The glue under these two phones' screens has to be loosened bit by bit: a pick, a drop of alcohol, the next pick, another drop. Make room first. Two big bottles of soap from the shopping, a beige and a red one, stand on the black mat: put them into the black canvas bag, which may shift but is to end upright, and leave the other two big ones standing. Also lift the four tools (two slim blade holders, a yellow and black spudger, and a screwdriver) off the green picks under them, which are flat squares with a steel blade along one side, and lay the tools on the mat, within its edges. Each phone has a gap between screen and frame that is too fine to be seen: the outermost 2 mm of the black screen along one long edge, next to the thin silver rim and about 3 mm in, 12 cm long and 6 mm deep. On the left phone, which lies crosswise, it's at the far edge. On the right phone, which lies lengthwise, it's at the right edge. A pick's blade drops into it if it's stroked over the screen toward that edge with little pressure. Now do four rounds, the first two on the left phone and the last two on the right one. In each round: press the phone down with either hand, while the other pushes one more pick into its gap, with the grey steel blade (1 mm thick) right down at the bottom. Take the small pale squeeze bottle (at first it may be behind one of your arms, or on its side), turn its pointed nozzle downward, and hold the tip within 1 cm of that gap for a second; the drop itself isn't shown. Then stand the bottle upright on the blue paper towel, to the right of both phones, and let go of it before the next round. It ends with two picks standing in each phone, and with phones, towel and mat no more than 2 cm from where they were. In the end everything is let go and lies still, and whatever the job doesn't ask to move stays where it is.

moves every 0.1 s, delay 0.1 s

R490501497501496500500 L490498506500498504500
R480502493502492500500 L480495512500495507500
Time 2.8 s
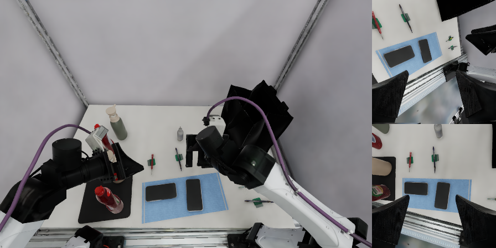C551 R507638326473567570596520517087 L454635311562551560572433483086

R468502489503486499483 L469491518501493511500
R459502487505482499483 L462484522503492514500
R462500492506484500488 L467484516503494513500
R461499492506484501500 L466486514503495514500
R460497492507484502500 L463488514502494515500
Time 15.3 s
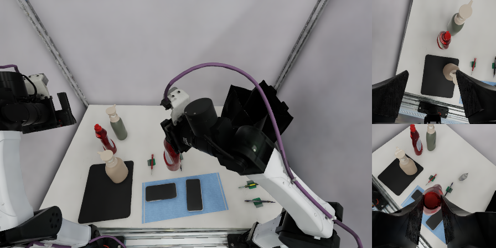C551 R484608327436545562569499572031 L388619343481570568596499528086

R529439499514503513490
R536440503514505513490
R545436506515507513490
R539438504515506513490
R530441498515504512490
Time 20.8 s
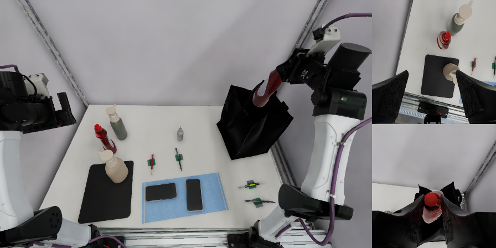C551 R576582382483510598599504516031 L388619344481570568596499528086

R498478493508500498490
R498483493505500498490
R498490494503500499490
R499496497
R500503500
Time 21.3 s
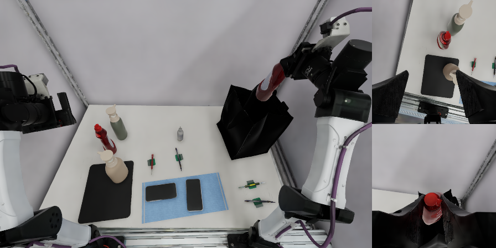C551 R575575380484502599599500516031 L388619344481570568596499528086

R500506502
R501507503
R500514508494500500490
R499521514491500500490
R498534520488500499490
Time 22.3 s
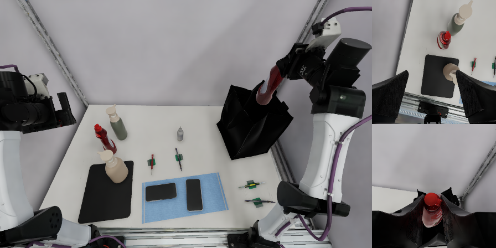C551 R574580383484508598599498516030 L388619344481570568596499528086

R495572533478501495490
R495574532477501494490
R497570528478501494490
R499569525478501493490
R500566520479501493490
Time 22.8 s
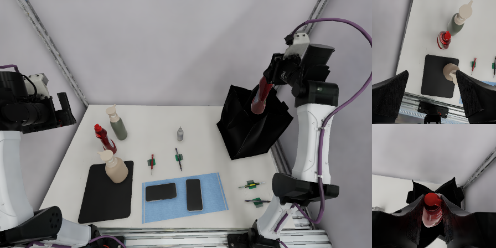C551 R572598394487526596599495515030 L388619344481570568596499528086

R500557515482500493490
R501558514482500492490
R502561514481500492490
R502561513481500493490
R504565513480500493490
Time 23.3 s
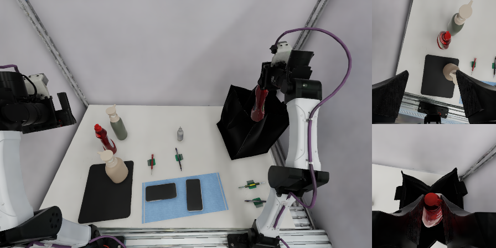C551 R574613400492540591599490513030 L388619344481570568596499528086

R507567510479500494490
R507563507481500494490
R509564504480500495490
R511566501479500495490
R511567500479500496490
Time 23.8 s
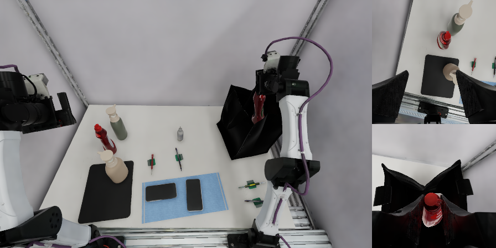C551 R577627405496550586598486513030 L388619344481570568596499528086

R513575495476501496490
R514577490473501496490
R512566486476501497490
R513567485476501497490
R512563483478501498490
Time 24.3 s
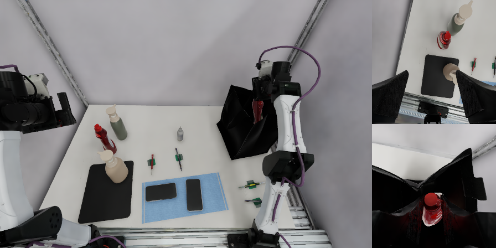C551 R580641408498561579598484514030 L388619344481570568596499528086

R510557483481500498490
R510559484482500498490
R510551485485500497490
R508539486489500497490
R507526487492499497490
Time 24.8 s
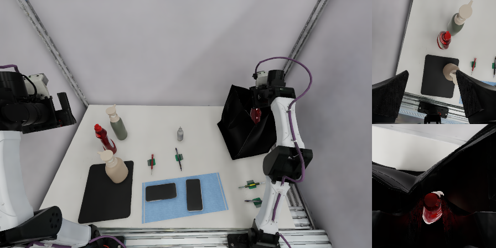C551 R582656407499570571598487515030 L388619344481570568596499528086

R506518486493499496490
R506513485494499496490
R505512484494499497490
R505513482494500497490
R505514482494500497490
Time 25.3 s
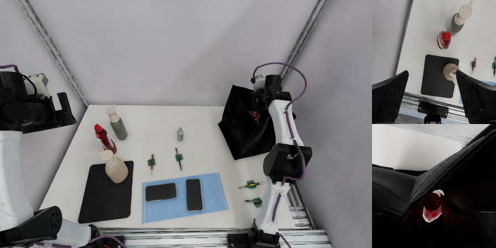C551 R582662408499571571598486515030 L388619344481570568596499528086

R504512482493500497490
R504508483493500497490
R504506483493500497490
R504506482493500497490
R504506482493499497490
R504506482493500497490
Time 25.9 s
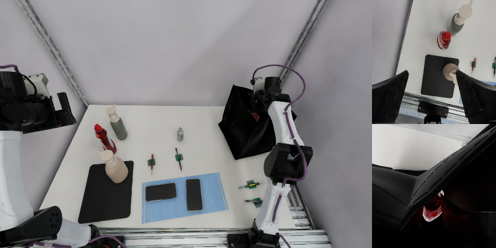C551 R582663408499570571598486515030 L388619344481570568596499528086

R504506483493500497490
R503506484493500498490
R503507487494500499490
R501508489495500500490
R500507493496500500490
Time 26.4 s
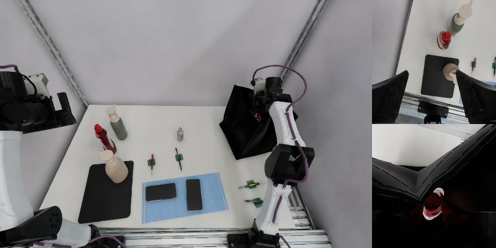C551 R584663405501572569597484516030 L388619344481570568596499528086

R499505496
R498504499
R498504500
R498503500
R498503500
R498503500
R498503500
R498503500
R498503500
R498503500
R499503500
R499503500
R499503500
R499502500
R500503500
R503502494499500502490
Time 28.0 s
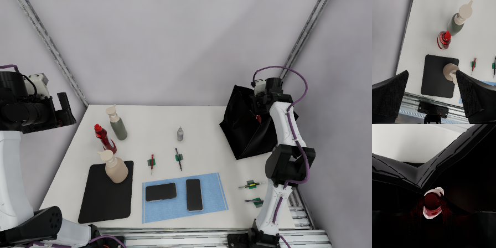C551 R584664403501574568597483516030 L388619344481570568596499528086

R506501488499500504490
R507500482499500505490
R510500475499500506490
R511500472498500507490
R510501473499499507490
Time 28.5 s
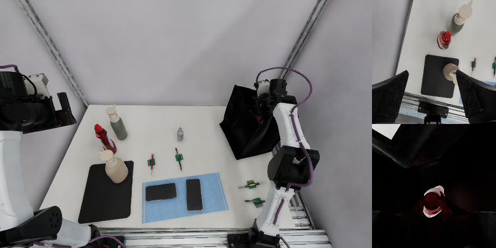C551 R586663399500574567598486516030 L388619344481570568596499528086

R505501482500498505521
R500501489500498504521
R497502496500498502520
R495507499499497503500
R495512500498497503500
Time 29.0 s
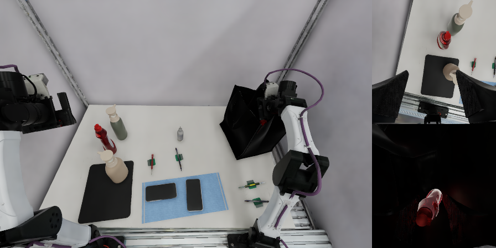C551 R590660394499574567598488514050 L388619344481570568596499528086

R495512500498498504500
R495512500498498504500
R495506501498499503500
R496500503
R496491505
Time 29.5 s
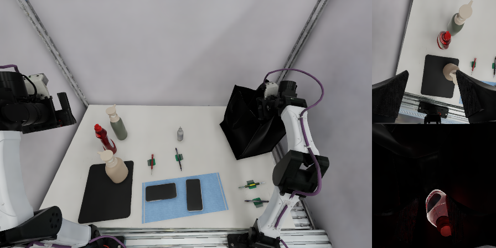C551 R589660394497574568598490516050 L388619344481570568596499528086

R495484508498500500500
R494483509
R494489506496501500500
R489490506498500500500
R484488507500500500500
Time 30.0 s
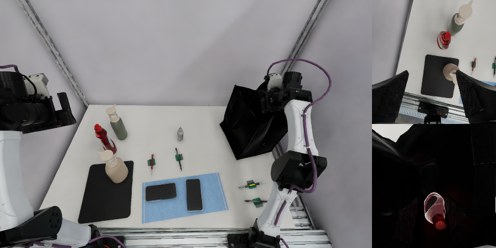C551 R590649397497571571598488516050 L388619344481570568596499528086

R480483509504499500500
R479477512507500500500
R478473513509500501500
R477463513511501501500
R476452510514501501500
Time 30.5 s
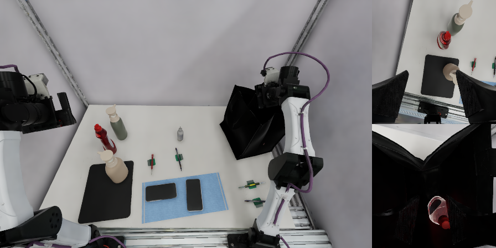C551 R583642399495567574598487518050 L388619344481570568596499528086

R476446506515501501500
R476449500515501503500
R478443496516501504500
R471446490515499503500
R465452487512497502500
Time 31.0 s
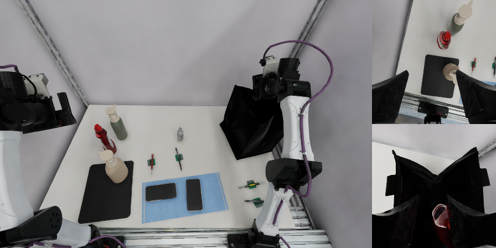C551 R575628400492556583598487518050 L388619344481570568596499528086

R465464489509496502500
R467477490506496502537
R474488492503497502537
R478493493502497501526
R479490495502498501500
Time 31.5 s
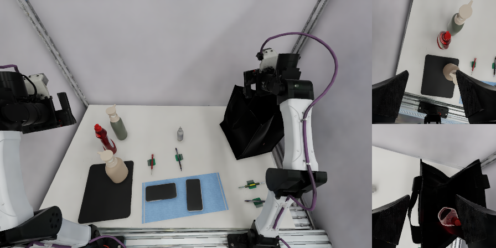C551 R565618394486549586597487523086 L388619344481570568596499528086

R482489496503498501500
R484489496503499501500
R487489495503499501500
R487489494
R487490495502499501500
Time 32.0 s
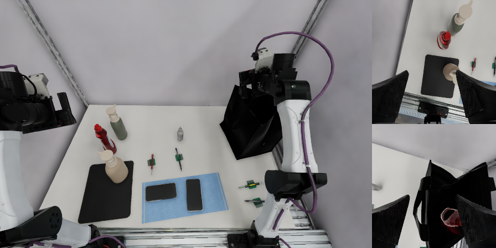C551 R560616393483549586596487526086 L388619344481570568596499528086

R487492496
R490494497
R492495498
R495495498
R495495498
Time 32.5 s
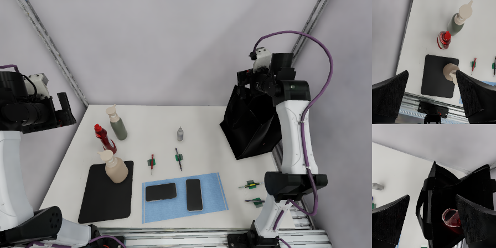C551 R558615392482548586595487528086 L388619344481570568596499528086

R495494498
R495495498
R496495498
R498495498
R501496498
R502498500
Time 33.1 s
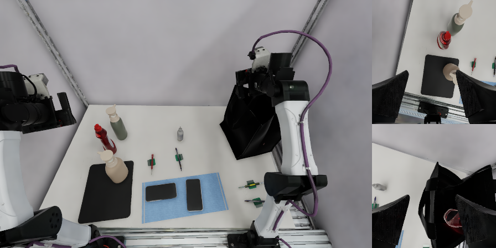C551 R556614391481547586595488528086 L388619344481570568596499528086

hold
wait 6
R487499495500497500500
R473497488500494500500
R460496482501492500500
R453496478501490501500
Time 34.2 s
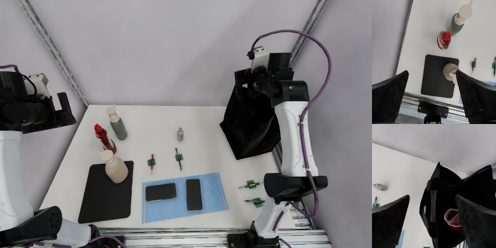C551 R553614390480548586595488529086 L388619344481570568596499528086

R454495477501491501500
R457495481502491502500
R471499489502495502500
R471505490500495501500
R468506489500494501500
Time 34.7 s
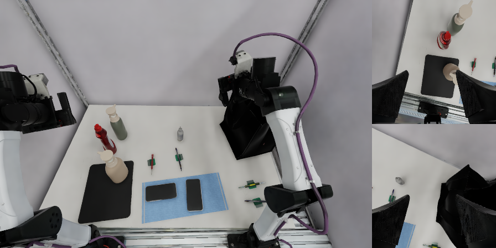C551 R536613380468547582590489542086 L388619344481570568596499528086

R461506486501492502500
R469504488501494502500
R470503487502494502500
R469502488502494502500
R461507485501492502500
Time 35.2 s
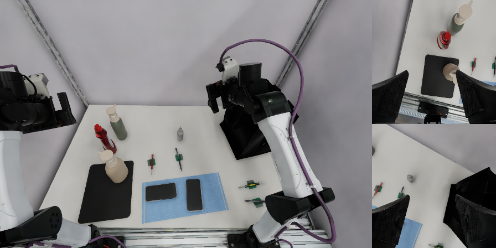C551 R524616375461548579586490549086 L388619344481570568596499528086

R469505489501494502500
R469507489501495502500
R469508488501495502500
R462510484501493503500
R470506488501494503500
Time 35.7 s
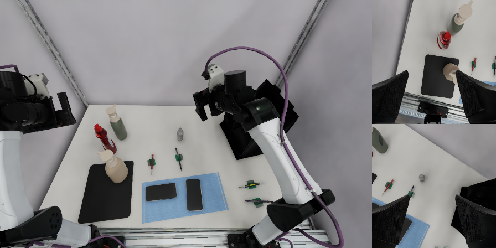C551 R511619368453548574581491557086 L388619344481570568596499528086

R471506489502495503500
R469507489502495503500
R461511484501493503500
R469508487501494502500
R470507489501494503500
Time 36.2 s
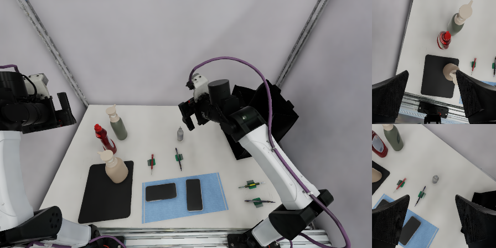C551 R498624361445548568575493565086 L388619344481570568596499528086

R471509489501495503500
R463512484501493503500
R470509487501495503500
R470509487502495503500
R470508488502495503500
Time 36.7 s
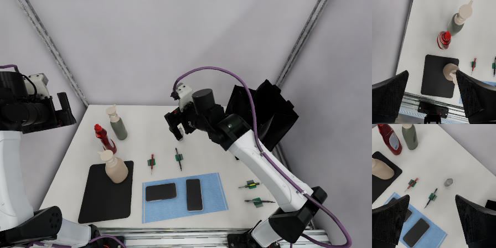C551 R487628355438548563569495572086 L388619344481570568596499528086

R463512485502493503500
R470509488501494503500
R469512489501495503500
R468515489500495503500
R460521485500493502500
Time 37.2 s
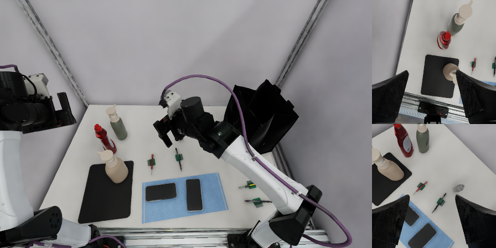C551 R476630349432545558564496577086 L388619344481570568596499528086

R468519489499494501500
R467522491499495501500
R465526492499495501500
R458530488499493501500
R465527490498494500500
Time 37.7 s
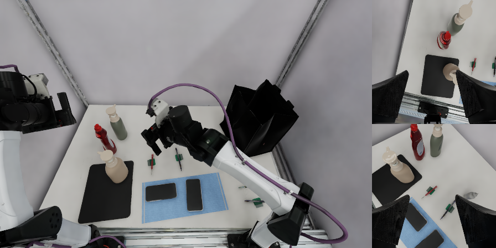C551 R465633342426542553557497582086 L388619344481570568596499528086

R465526491499495500500
R464525492499495501500
R457526488499493502500
R465524491499495501500
R465526492499495501500
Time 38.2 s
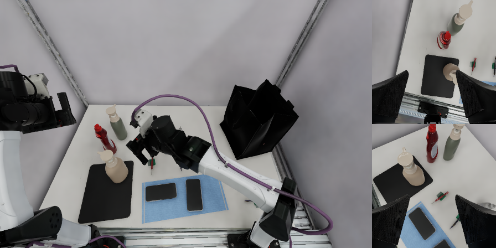C551 R452639336422542546549498587086 L388619344481570568596499528086

R463523492500495502500
R457523490500493503500
R454526490500493502500
R457522493500494502500
R463513497501496504500
